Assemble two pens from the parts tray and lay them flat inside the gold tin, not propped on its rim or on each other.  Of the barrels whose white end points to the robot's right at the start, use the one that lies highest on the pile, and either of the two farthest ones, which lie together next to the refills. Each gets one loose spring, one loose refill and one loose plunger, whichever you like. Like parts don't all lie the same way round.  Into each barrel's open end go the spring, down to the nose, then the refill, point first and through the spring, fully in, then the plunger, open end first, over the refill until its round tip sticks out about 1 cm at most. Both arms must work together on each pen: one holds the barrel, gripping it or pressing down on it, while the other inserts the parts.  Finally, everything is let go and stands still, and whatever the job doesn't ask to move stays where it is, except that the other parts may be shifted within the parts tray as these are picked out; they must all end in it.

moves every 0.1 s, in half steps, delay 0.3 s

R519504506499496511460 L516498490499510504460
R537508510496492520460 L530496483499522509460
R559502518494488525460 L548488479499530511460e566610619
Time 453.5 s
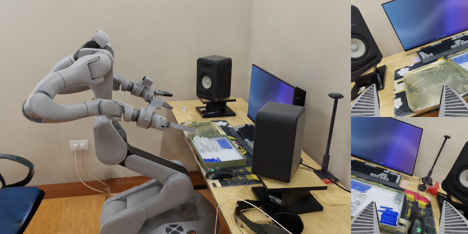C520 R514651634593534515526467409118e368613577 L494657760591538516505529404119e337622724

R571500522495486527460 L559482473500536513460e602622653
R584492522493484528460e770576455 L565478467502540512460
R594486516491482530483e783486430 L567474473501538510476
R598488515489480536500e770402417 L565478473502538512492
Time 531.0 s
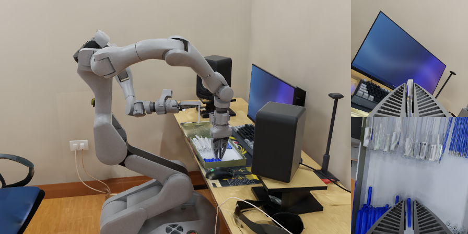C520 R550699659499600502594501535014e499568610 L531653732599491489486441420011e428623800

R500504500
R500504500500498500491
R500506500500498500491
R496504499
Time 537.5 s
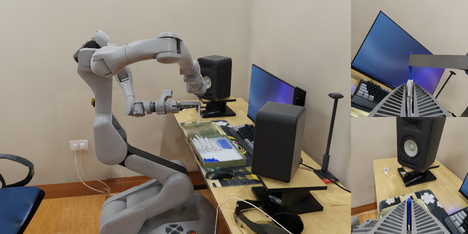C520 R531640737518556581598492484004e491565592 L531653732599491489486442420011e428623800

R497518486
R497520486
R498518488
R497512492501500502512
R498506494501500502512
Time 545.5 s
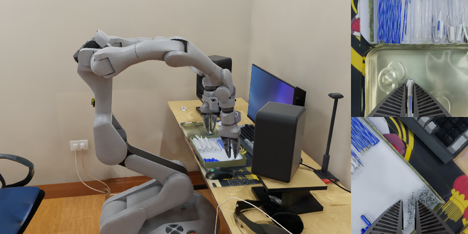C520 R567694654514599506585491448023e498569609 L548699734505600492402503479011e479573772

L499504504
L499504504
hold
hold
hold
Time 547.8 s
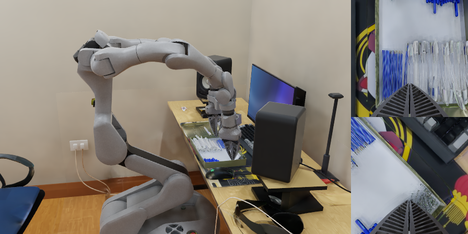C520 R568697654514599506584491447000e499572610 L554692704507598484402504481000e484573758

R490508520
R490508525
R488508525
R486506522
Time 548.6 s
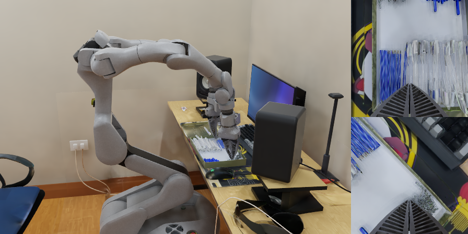C520 R568698658515599506585490448000e500572613 L554693704507598484402504481000e484574757

R508482497495500521500
R506506492493500517500
R499518496495500510500
R494516494
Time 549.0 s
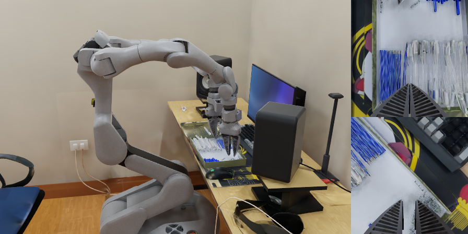C520 R568693659506600505585498448022e500573618 L554693704507598484402504481000e484574757

R496508495
R495502493
R495502491
R495502491
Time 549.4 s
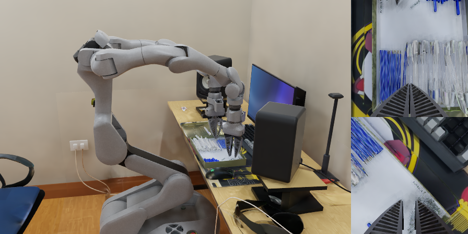C520 R569695660502600503586500448022e501578624 L554693704507598484402504481000e484574757

R497500491
R498500494
hold
hold
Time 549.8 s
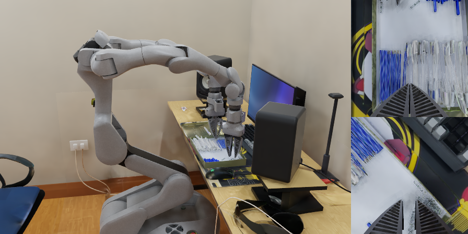C520 R569695659501600503586500448022e501579625 L554693703507598484402504481000e484574757

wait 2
R473490507500514500500
R446482516500528500500
R450490520502522499500
R468506507500512500500
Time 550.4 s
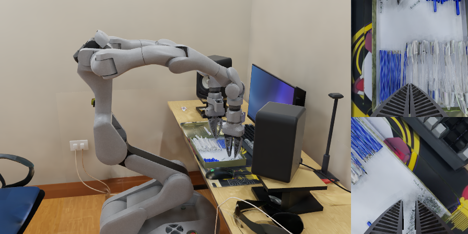C520 R567696658502600502583500445022e501578623 L554693703507598484402504481000e484574757

R484506508
R493500511
R497500510
R498500511
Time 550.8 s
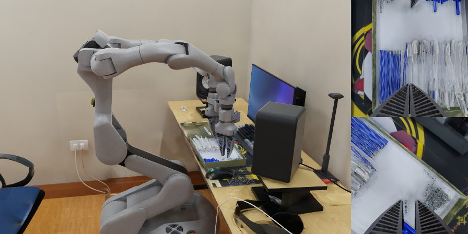C520 R560695660502600501577499436022e501574619 L554693703507598484402504481000e484574757

R498500511
R496500508
R499500504
hold
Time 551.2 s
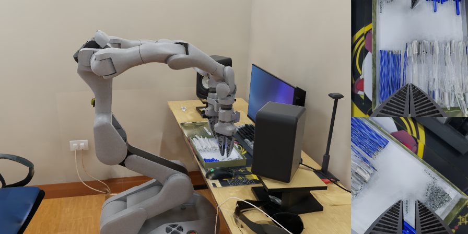C520 R560695660502600502577500436022e501574619 L554693703507598484402504481000e484574757

hold
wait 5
R499508503500498500490
R498516505500496500490
R501516504502498499495
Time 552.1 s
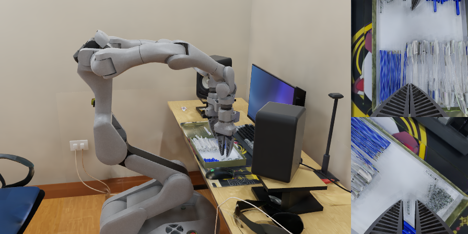C520 R559695661502600502577500436022e501575620 L554693703507598484402504481000e484574757

R506512500
R508510497
R508508497
R507508495
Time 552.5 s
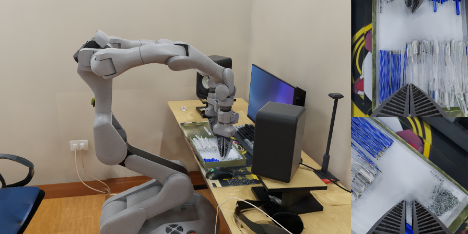C520 R558698662501600503577501436011e501576620 L554693703507598484402504481000e484574757

R506506498
R506504498
R507502495
R508504497499498498494
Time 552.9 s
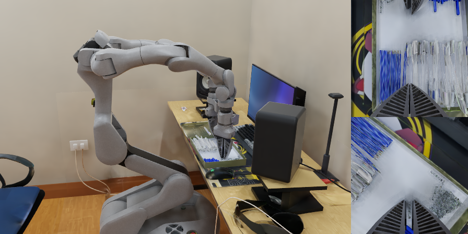C520 R558699662501600503577501436011e501577620 L554693703507598484402504481000e484574757

R508504497499498498494
R504504499
hold
hold
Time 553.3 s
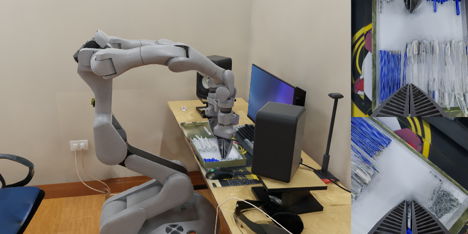C520 R559699662501600503577501436003e501577620 L554693703507598484402504481000e484574757

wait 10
L500508500
L500514500
L500514500
L501512502
L503512501
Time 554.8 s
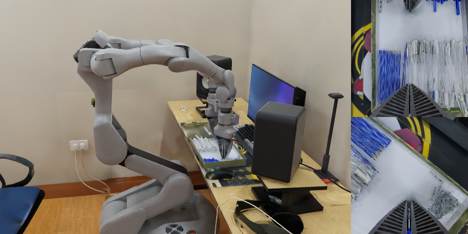C520 R559699662501600503577501436003e501577620 L553694703506598483402503481000e484575757

L503510501
L503508503
L503508503
L503508503
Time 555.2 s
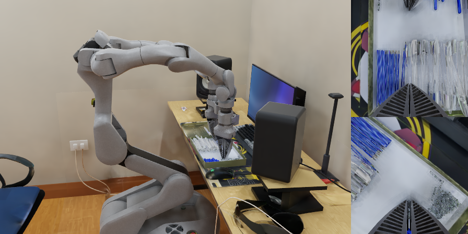C520 R559699662501600503577501436003e501577620 L553696703506598483402503481000e484576757

L503506503
L504506505
L503506503
L503504503
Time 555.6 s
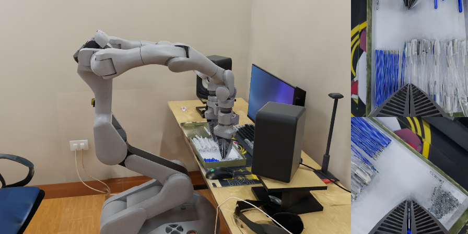C520 R559699662501600503577501436003e501577620 L553697703506598483402503481000e484577756

L503502503
L503502503
L501502504
L501502504
L501502504
L501502504
L501502504
L501502504
L501502504
L501502504
L501502504
L501502504
L501502504
L501504504
L501504504
L501506504
L501506504
L499504504
L499504504
L499504504
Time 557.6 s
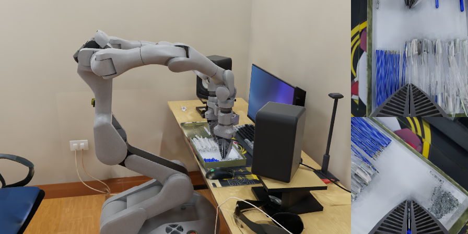C520 R559699662501600503577501436003e501577620 L554698703507598483402503481000e485577756

L499504504
L499504504
L499504504
L499504504
L499504504
L499504504
L499504504
L499504504
L499504504
R502490499 L499504504
R502478499 L499504504
R510448492 L501504496
R514426487 L501504489
R524440479509490490500 L502504480
R529462473521480482500 L502504474
